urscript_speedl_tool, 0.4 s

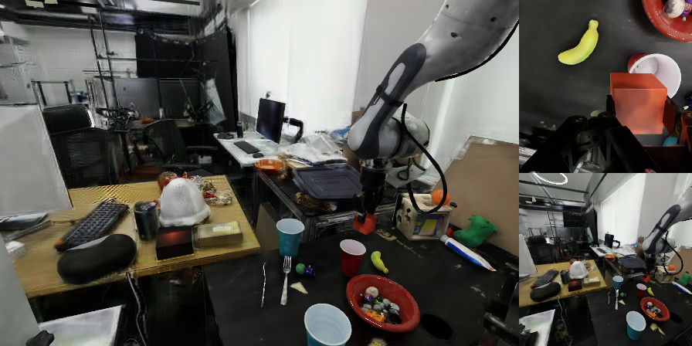R 334 398 682, 0 100 -1, -80 -1 -60, 47. Camera 592, 0 35 94, 100 -1 0

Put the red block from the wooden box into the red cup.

speedl(in_tool([0.004, 0.053, 0.084, 0.00, 0.00, 0.08]), a=5)
rq_move(151)
